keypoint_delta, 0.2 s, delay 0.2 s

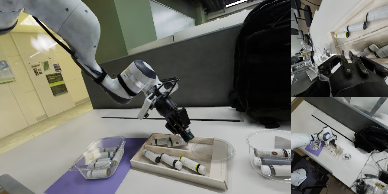R 88 287 445, 36 75 -56, -41 66 63, 20. Camera 341, -6 24 97, 97 22 0

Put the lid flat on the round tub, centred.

R506508502509493497503501500
